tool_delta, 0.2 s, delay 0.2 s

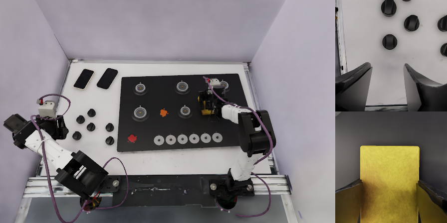R 243 943 597, -12 67 73, 99 0 17, 70. L -447 820 371, 3 71 71, 100 -2 -2, 46. Camera 992, 2 87 50, 100 -2 0

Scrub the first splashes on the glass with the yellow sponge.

R438486455502490499460 L500500500500500500501
